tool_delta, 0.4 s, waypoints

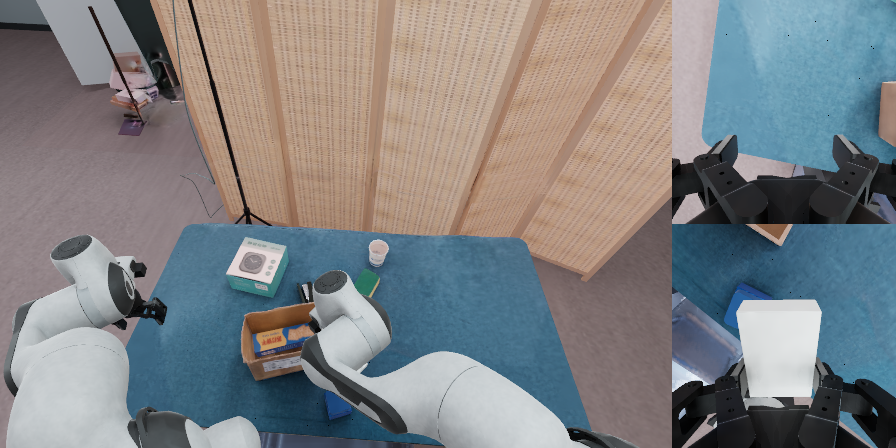R 57 905 307, 18 97 -15, 73 -3 69, 52. L -487 852 389, 0 100 0, 99 0 15, 85. Camera 1129, 1 76 65, 100 -1 0

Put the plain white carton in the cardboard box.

R675424452515494543459 L500500500500500500500
